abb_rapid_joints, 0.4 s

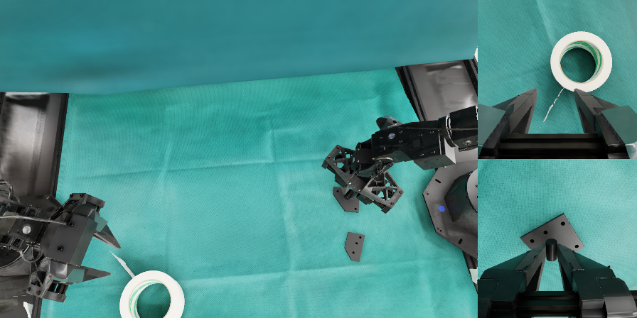R joints -15 -2 49 1 43 123, 54 -214 31, 0 1 -100, -72 -70 0, 10. L joints -19 -45 57 0 44 0, -74 239 173, -17 -53 -83, -95 31 0, 37. Camera -195 28 780, 42 -1 -91, -8 -100 -2
T_ROB_R: MoveAbsJ [-14.8,-1.7,48.5,0.8,42.8,122.8], vmax, fine, tool0;
T_ROB_R: g_MoveTo 9.9;
T_ROB_L: MoveAbsJ [-18.7,-44.8,56.9,0.1,43.6,-0.4], vmax, fine, tool0;
T_ROB_L: g_MoveTo 37.3;

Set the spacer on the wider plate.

T_ROB_R: MoveAbsJ [-14.6,0.7,49.1,0.8,40.2,123.3], vmax, fine, tool0;
T_ROB_R: g_MoveTo 0.0;
T_ROB_L: g_MoveTo 37.9;
